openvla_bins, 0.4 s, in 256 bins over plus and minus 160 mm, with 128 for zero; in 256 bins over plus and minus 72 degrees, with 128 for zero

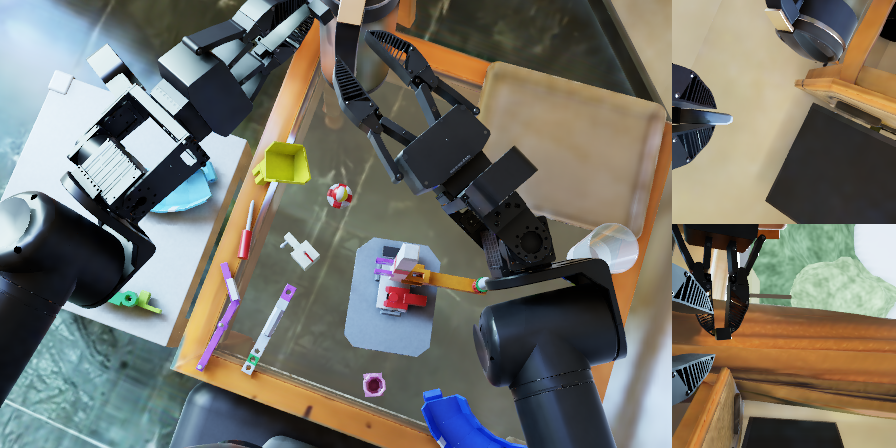R 21 -159 696, -65 -76 1, 76 -65 7, 34. L -38 -211 709, 71 -69 12, -29 -44 -85, 13. Camera 1086, 0 -19 -98

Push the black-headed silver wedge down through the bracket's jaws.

116 114 128 129 127 128 77 128 128 128 128 128 128 0
